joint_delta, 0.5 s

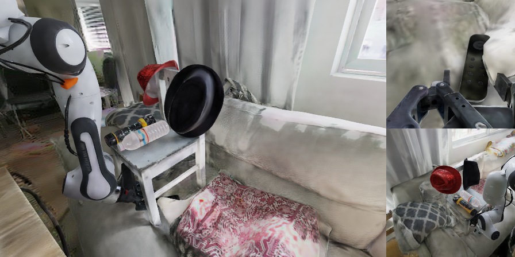R joints 23 88 3 -94 -130 123 3, 494 102 34, 71 -36 -60, -49 -87 -6, 59. Camera 160 -414 658, 68 57 -46, 62 -79 -6

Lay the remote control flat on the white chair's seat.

R481530513553556519446501
